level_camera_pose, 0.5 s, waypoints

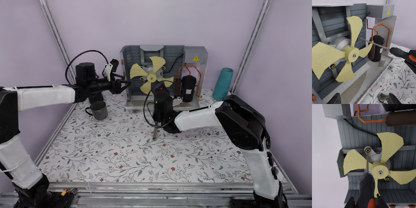R 27 417 614, 9 -5 99, -5 100 5, 28. L -155 383 638, 78 19 59, 60 0 -80, 60. Camera 661, -1 64 77, 100 1 0
R507604403509495599495600505028 L461596410578519559560500420060

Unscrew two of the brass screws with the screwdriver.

R508604405510495599495600505000 L461596409578519559560500420060
